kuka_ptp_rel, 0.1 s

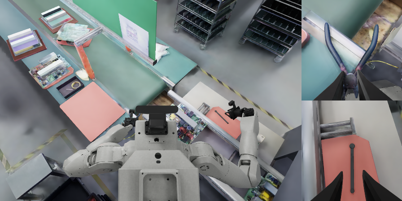R joints 22 -50 -28 88 -4 -28 67, 452 -621 191, 47 34 -82, 59 -81 0, 34. L joints -3 46 -40 -120 73 35 -52, 421 167 93, 56 -7 -83, -13 -99 0, 23. Camera -178 37 1458, 50 -2 -86, 0 -100 2

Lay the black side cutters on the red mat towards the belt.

R: GRIP(35.1)
L: PTP_REL {A1 0.05, A2 0.26, A3 0.38, A4 -0.65, A5 0.87, A6 0.51, A7 -0.70}
L: GRIP(0.0)
